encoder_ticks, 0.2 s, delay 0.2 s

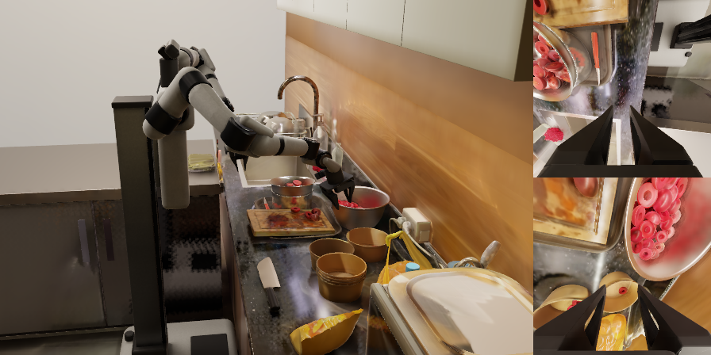R joints -50 46 -59 -94 -24 20 -55, 543 -180 141, 32 5 -95, 90 31 32, 48. L joints -73 72 -104 -143 11 58 -23, 232 173 159, 13 1 -99, -99 -1 -13, 24. Camera 61 -1807 846, 13 93 -34, 99 -14 0
1476,2570,1373,978,1771,2271,1420,48,1213,2873,864,416,2177,2712,1782,24

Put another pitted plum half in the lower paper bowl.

1541,2574,1365,802,1937,2435,1472,49,1213,2873,864,416,2177,2712,1782,24
